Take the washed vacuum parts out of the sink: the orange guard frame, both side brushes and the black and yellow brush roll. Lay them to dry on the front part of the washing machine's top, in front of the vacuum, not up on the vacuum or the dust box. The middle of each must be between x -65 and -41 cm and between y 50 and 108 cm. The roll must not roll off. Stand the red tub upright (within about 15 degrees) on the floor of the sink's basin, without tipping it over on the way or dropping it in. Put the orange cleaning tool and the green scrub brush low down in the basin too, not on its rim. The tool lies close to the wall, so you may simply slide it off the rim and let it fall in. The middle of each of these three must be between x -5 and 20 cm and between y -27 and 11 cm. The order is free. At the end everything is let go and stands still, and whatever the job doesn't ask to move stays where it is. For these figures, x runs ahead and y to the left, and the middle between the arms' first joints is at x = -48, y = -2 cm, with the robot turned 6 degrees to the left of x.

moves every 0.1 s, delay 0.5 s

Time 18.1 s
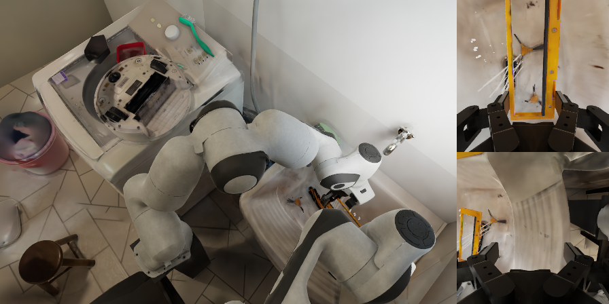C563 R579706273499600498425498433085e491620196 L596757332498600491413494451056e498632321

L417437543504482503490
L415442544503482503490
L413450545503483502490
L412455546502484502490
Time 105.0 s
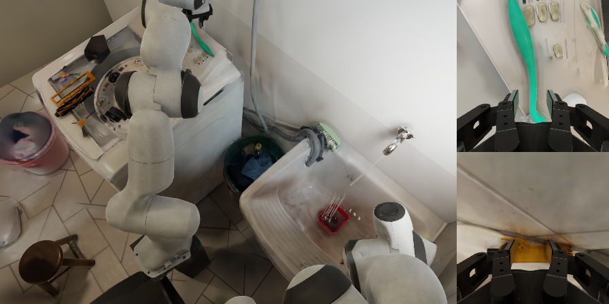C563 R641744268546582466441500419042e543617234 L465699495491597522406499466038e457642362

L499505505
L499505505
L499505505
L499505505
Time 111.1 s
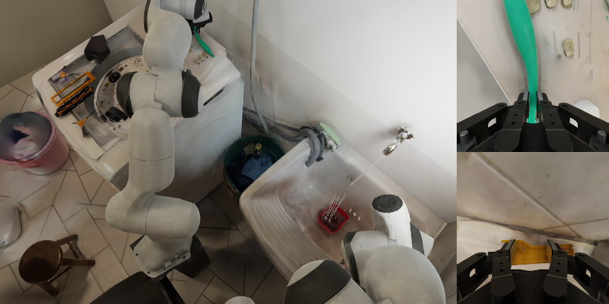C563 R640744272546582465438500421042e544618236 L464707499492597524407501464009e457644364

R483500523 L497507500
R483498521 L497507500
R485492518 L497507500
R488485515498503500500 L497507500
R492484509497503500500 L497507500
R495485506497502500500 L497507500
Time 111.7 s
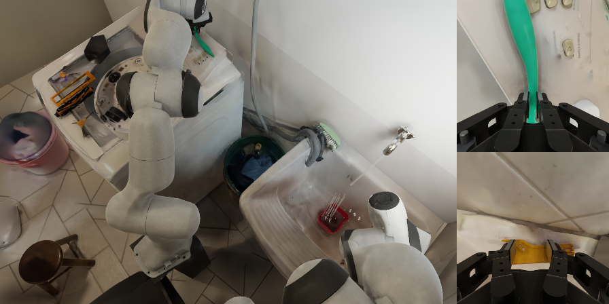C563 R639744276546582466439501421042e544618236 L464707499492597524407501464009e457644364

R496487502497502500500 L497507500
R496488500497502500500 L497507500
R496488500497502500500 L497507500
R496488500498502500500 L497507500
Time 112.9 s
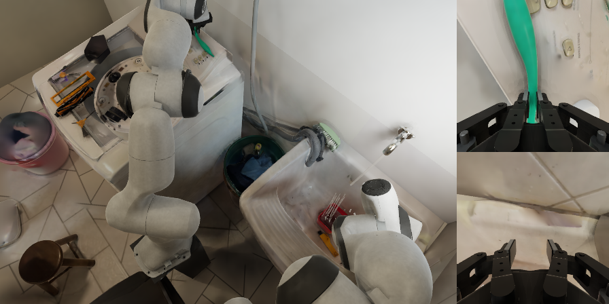C563 R634742282545582464437501422042e542618238 L464707499492597524407501464009e457644364

R499502498 L497507500
L497507500
L497507500
L497507500
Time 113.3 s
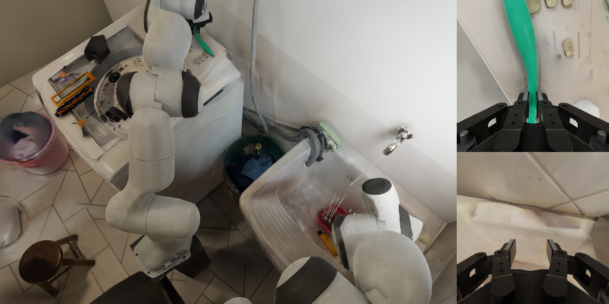C563 R634741282545582464438500422042e542618238 L464707499492597524407501464009e457644364

L497507500
L497507500
R496489503502500502500 L497494499
R491479506504501504500 L498481499
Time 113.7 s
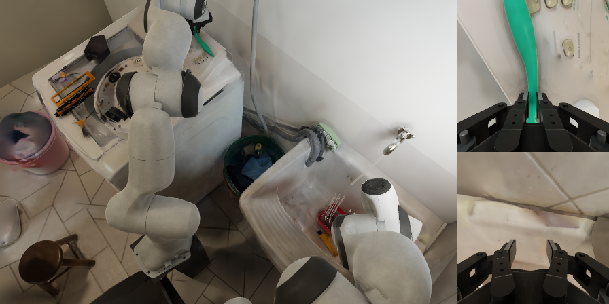C563 R634742282545582464438500422042e541618237 L464707499492597524407501464009e457644364

R483462511507502506500 L507465485498499501491
R477448514509502508500 L519450471
R466439513510503510500 L536449449
R457436510511503511500 L548453430497498502491
R446442502511504512500 L554467413497498502491
R438449495511504513500 L554478403496498503491
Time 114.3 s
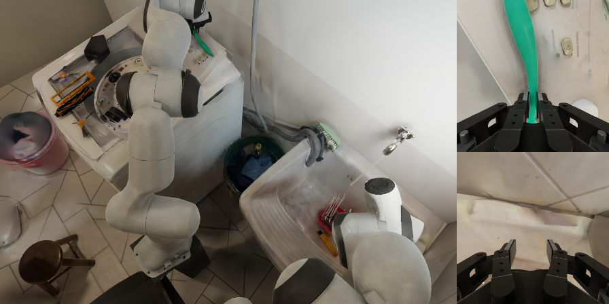C563 R632740283541584466437500423042e539617236 L463706499491597524407501464009e457644363

R431463485511504513500 L551488399496498503491
R428472478511504513500 L548493400497498502491
R427481471511504513500 L546497402498498502491
R426485468510503512500 L544499404
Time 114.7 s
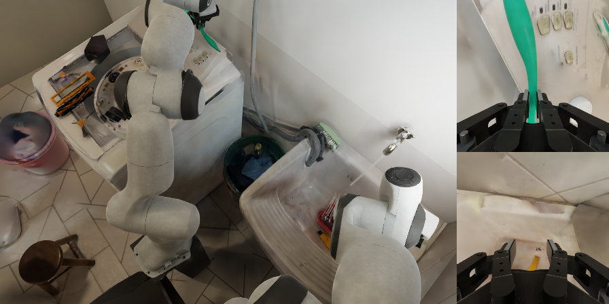C563 R624723287530592475433502426042e528613229 L473694491491596525407501463009e459637356

R431488470510503511500 L543500406500498502491
R436489472509503510500 L543501407501498502491
R449492478507502507500 L543502409501498502491
R460494483506502506500 L543503410501498502491
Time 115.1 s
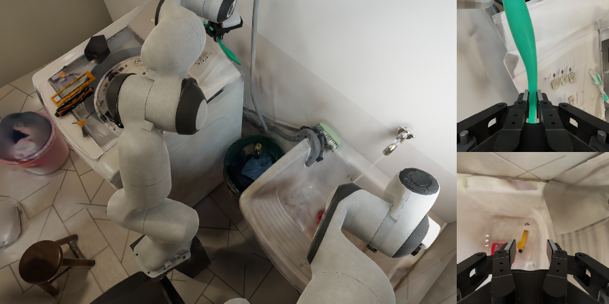C563 R606711284515598485429500429042e511612218 L491691468488597521408497461009e462624340

R475496491504501503500 L542505412501498502491
R486498495 L541506414501498502491
R493499499 L539507415501498503491
R495500500 L539508417501497503491
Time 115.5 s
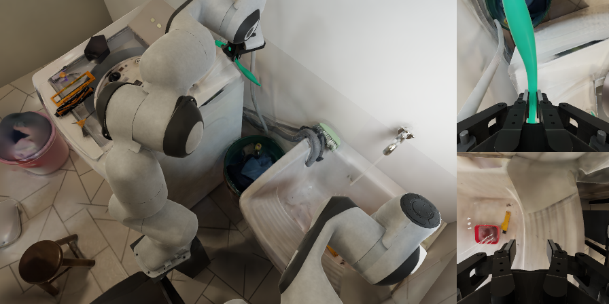C563 R587708276503600494426498432042e496616205 L508693443486597519409495459009e461617326

R496500501 L538510418501497503491
R497500501 L537511418500497503491
R498499501 L536512419500497504491
L536513420500497504491
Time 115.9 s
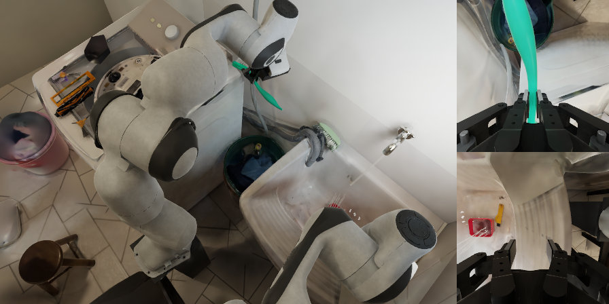C563 R580706273500600498425499433042e489619198 L525697420485597519410494457009e461614315

L536514421500497504491
L537516423500497504491
L539521426499497504491
L540526428499497504491
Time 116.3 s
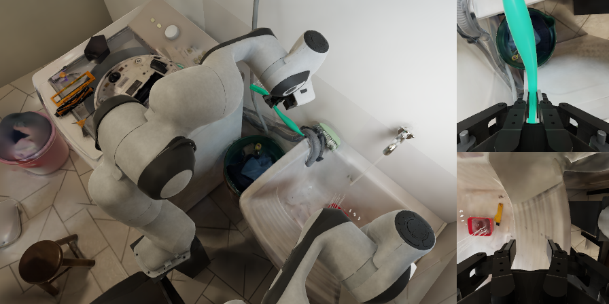C563 R579707273499600498426498433042e489620198 L541702397484597519411494456009e462613309

L540533432499497505491
L542537436499497505491
L544543441499497505491
L545548444499497504491
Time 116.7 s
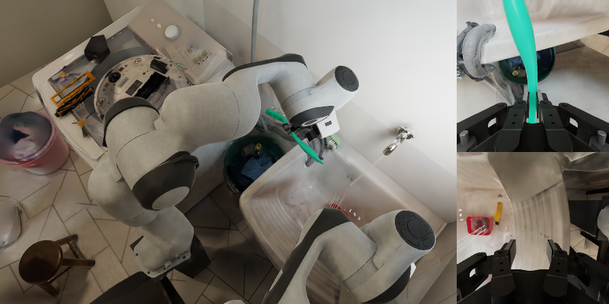C563 R579707273499600498426498433042e489620197 L555708374482597519412493454009e465614307

L544555449499497504491
L544560452500497503491
L543567457500497503491
L541571461500497503491
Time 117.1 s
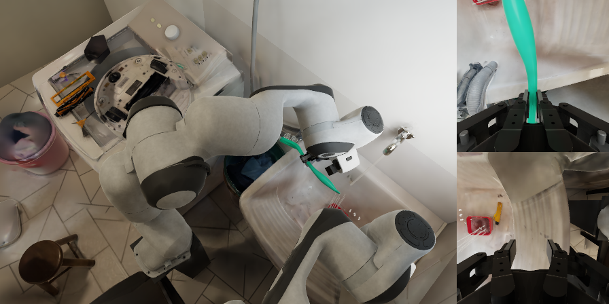C563 R579707273499600498426498433042e489620197 L567719352480596518413490452009e472616309

L538576468499497502491
L535580474500497502491e559552507
L528584485500497502491e555554504
L523587492
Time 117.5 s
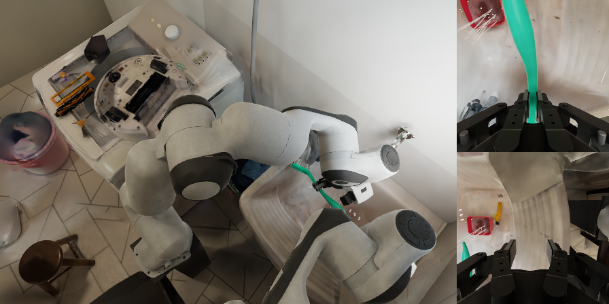C563 R579706273499600498426498433042e489620197 L578736335476596517414487450009e486623315

L515588503
L509587511
L501584517
L495580520
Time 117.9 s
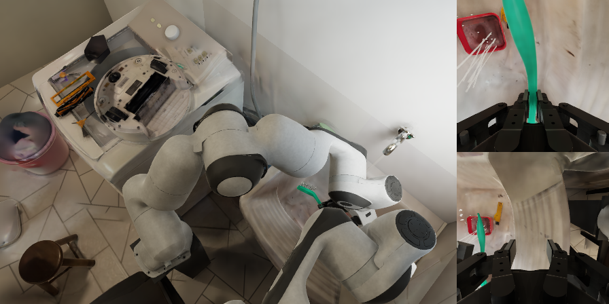C563 R579706273499600498426498433042e489620197 L587760324474596515416485448009e502635320

L492567518
L492555516
L498538511
L503526508503501500491
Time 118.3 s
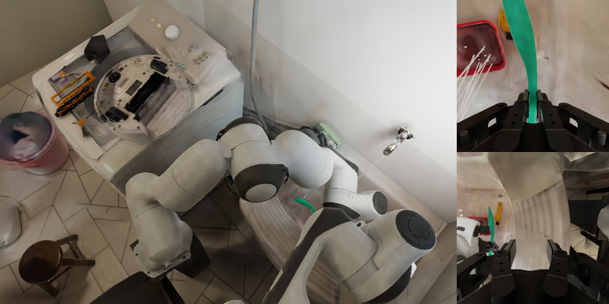C563 R579706273499600498426498433042e489620197 L589787323473595513417484447009e514651322

L508518506503501499491
L509515505503501499491
L509510505503501499491
L508505506504501500491e506507490
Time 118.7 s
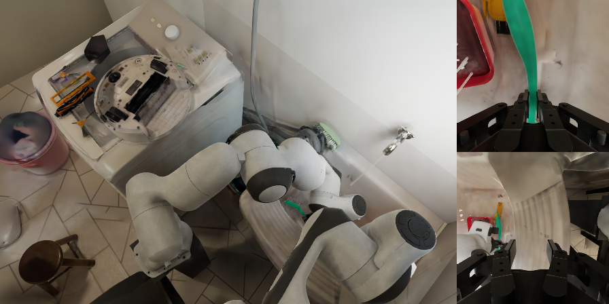C563 R579706273499600498426498433042e489620197 L583809328472595512417483447009e520663326

L506504506503501500491
L505504506503500500491
L504504505
L504503505
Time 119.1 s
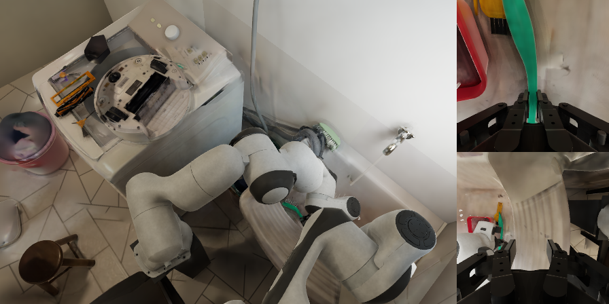C563 R579706273499600498426498433042e489620197 L583816328473595512417483447009e521668326

L503503504
L502503503
L500503502
L499503501
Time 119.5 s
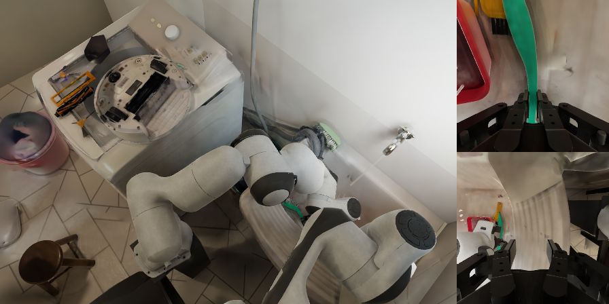C563 R579706273499600498426498433042e489620197 L584816328473595513417484447009e522669325

L498503500
L498502500
L498502500500500501518
L498502500500500501518
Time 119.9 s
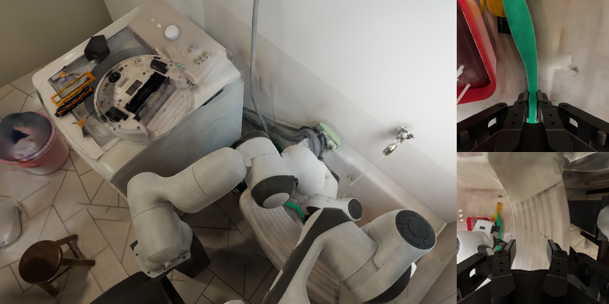C563 R579706273499600498426498433042e490619197 L585816329474595515416485447009e522669324

L498501500500500501518
L500498499499500501508
L505483496
L509470494
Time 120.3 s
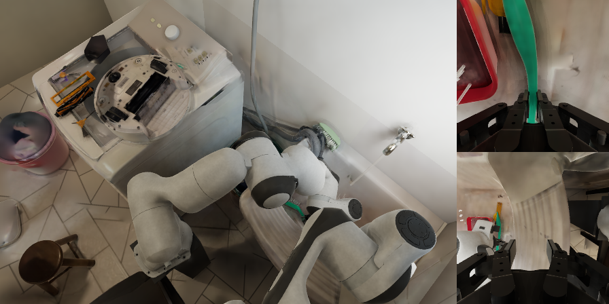C563 R579706273499600498426498433042e490619197 L585817329474595515416485447009e522669324

L512448490
L512428487
L510409485
L507397484500502502500
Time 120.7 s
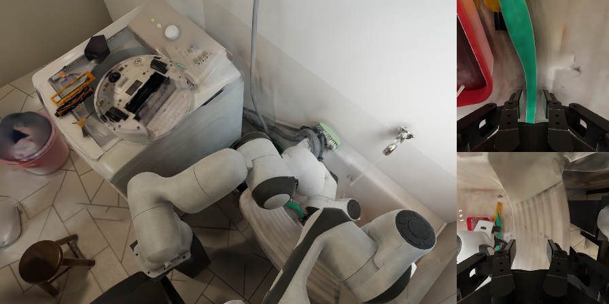C563 R579706273499600498426498433042e490619197 L585818330473595515417485447027e523670324

L499392486
L490392489499502502500
L480394497498501500500
L473397504497500498500
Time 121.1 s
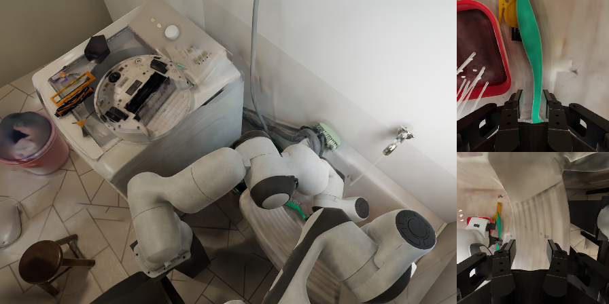C563 R579706273499600498426498433042e490619197 L589811328474596515417486446027e522667323

L464400516496499496500
L457403523496498495500
L445408528496497493500e418432482
L436412528496497492500
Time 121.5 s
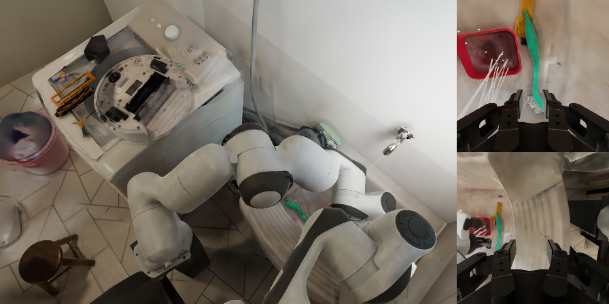C563 R579706273499600498426498433042e490619197 L597780323476596515417488445027e515650319

L424420524496497491500
L417428522496497490500
L416441518497498490500
L417453515499498491500
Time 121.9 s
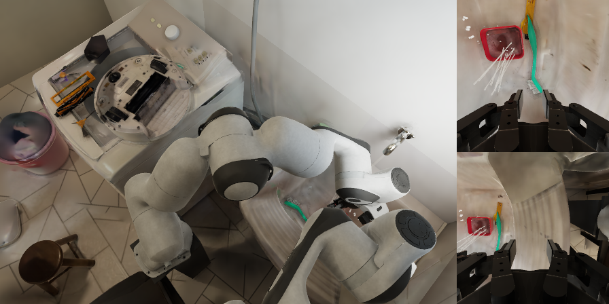C563 R579706273499600498426498433042e490619197 L596752327483598510419492442027e500634318

L430468509500499493500
L442478505501500495500
L458490501501501497500
L471498499
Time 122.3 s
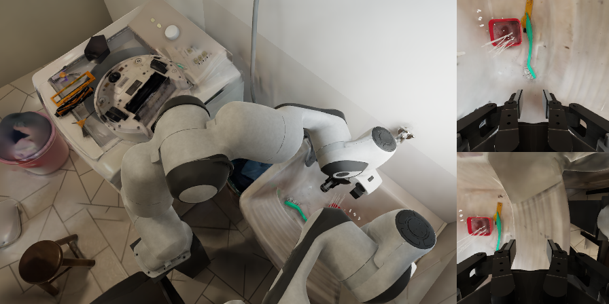C563 R579706273499600498426498433042e490619197 L582728335492600502422495438027e479619311

L479503498
L483505498
L485505499
L486504499
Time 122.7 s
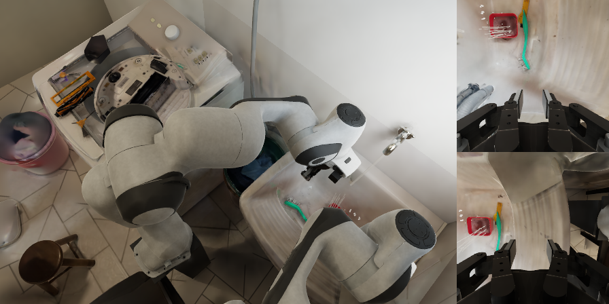C563 R579706273499600498426498433042e490619197 L567716339499600500424499435027e462613301

L487502499
L490500499
L494499499
L498499499
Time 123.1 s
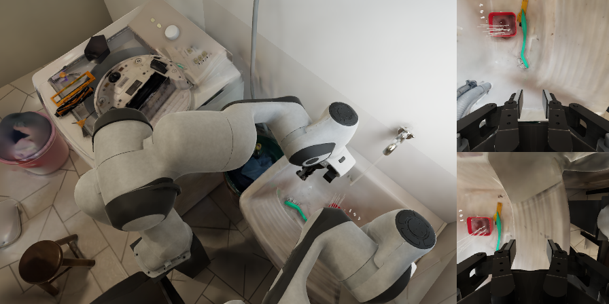C563 R579706273499600498426498433042e490619197 L564715339500600500424500435027e458612298

hold
L502501500
L502501500
L502501501
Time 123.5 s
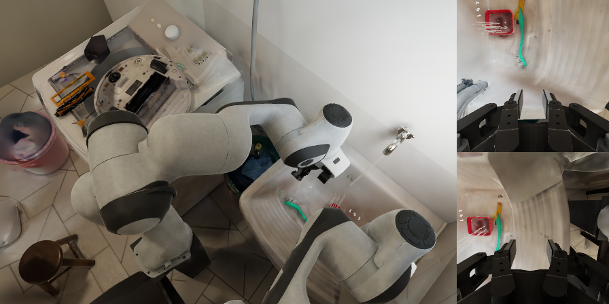C563 R579706273499600498426498433042e490619197 L561716339500600500423500436027e456612297

L502501500
L502501500
L502501500
L502501500
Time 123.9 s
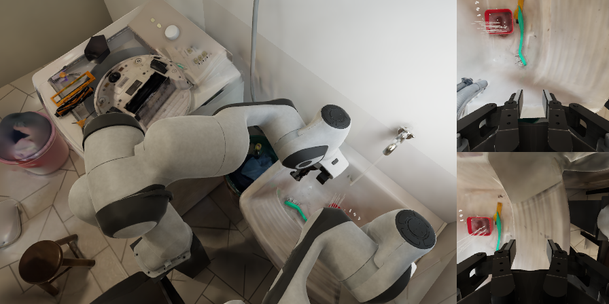C563 R579706273499600498426498433042e490619197 L560716339500600501423501437027e455612296

L502501500
L502501500
L502501500
L502500500
L502500500
L502499500
L502499500
L502499500
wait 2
